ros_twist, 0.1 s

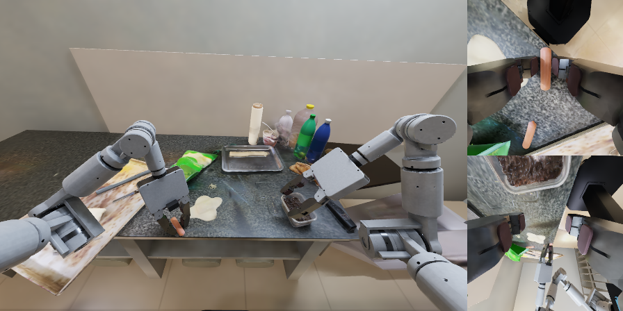R 478 -249 140, 1 58 -82, -100 0 -1, 100. L 431 215 14, -13 -12 -98, -64 76 -1, 42. Base. Camera 61 1 691, 80 -2 -60, 0 -100 4

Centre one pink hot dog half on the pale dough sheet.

right_twist: {linear: {x: 0.000, y: 0.000, z: 0.000}, angular: {x: 0.00, y: 0.00, z: 0.00}}
right_gripper: {position: 0.101}
left_twist: {linear: {x: 0.000, y: 0.000, z: 0.000}, angular: {x: 0.00, y: 0.00, z: 0.00}}
left_gripper: {position: 0.046}
cmd_vel: {linear: {x: 0.000, y: 0.000}, angular: {z: 0.00}}
